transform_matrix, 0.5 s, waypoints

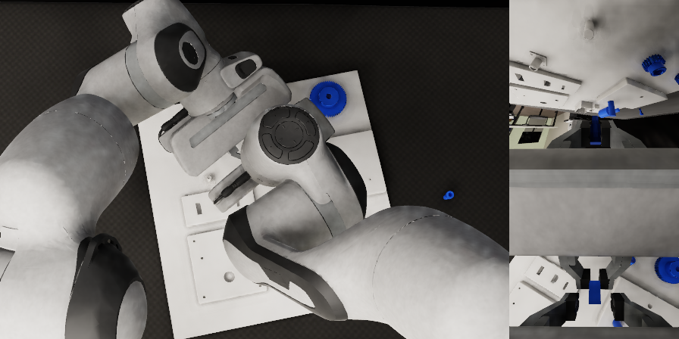R 509 19 95, 10 8 -99, 64 -76 0, 36. L 527 35 87, -64 -54 -55, 64 -77 1, 11. Camera 276 35 1121, 21 0 -98, 0 -100 0
right matrix: 0.758 0.644 0.103 0.509 0.639 -0.765 0.081 0.019 0.131 0.005 -0.991 0.095; gripper: 0.036
left matrix: 0.423 0.641 -0.641 0.527 0.345 -0.768 -0.540 0.035 -0.838 0.008 -0.546 0.087; gripper: 0.011

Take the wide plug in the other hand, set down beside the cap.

right matrix: 0.789 0.607 0.098 0.519 0.603 -0.795 0.071 0.006 0.121 0.003 -0.993 0.117; gripper: 0.041
left matrix: 0.436 0.625 -0.647 0.541 0.342 -0.780 -0.524 0.059 -0.833 0.007 -0.554 0.099; gripper: 0.000
